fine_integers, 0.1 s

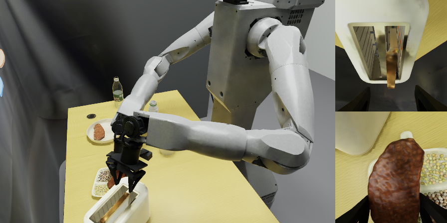R 671 160 78, 22 45 -87, 89 -45 -1, 59. L 668 358 244, 32 26 -91, -61 80 1, 54. Camera 691 841 854, -28 -78 -56, -94 34 0
67076,16016,7822,-23802,-14581,-6335,5853,66832,35799,24430,-8722,25902,1989,5412

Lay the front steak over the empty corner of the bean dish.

66982,16031,7807,-23830,-14616,-6310,5133,66730,35947,24301,-8751,25900,1888,5500
